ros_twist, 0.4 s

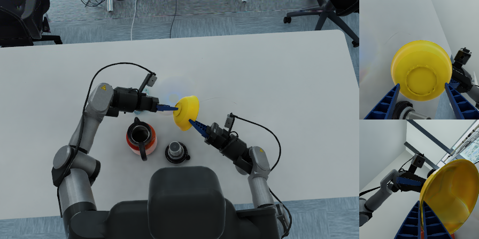R 403 -79 186, 54 81 24, 63 -20 -75, 3. L 463 0 185, 2 -88 -47, -43 -43 80, 72. Camera 36 -15 1363, 31 -1 -95, -4 -100 0

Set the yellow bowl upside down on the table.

right_twist: {linear: {x: 0.000, y: 0.000, z: 0.000}, angular: {x: 0.00, y: 0.00, z: 0.00}}
right_gripper: {position: 0.000}
left_twist: {linear: {x: -0.001, y: -0.015, z: -0.008}, angular: {x: 0.00, y: 0.00, z: -0.02}}
left_gripper: {position: 0.072}
